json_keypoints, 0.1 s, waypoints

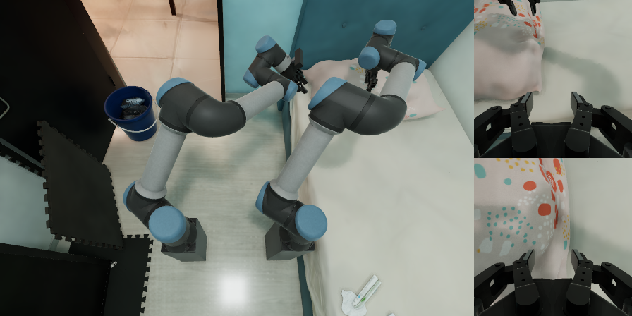R 662 -646 682, -6 -26 -96, -99 14 2, 51. L 619 -314 713, -11 -74 -67, -99 14 0, 51. Camera -180 34 1493, 47 -3 -88, -2 -100 2
{"right": {"points": [669.5, -614.6, 797.7, 697.5, -651.3, 681.4, 627.5, -641.5, 682.9]}, "left": {"points": [631.5, -225.8, 793.1, 583.7, -309.2, 712.9, 654.1, -319.3, 713.0]}}

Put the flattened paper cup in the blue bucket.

{"right": {"points": [546.1, -635.7, 818.6, 574.6, -665.9, 701.5, 509.7, -662.7, 702.9]}, "left": {"points": [521.0, -162.5, 811.9, 474.9, -237.5, 722.9, 545.4, -247.3, 723.0]}}
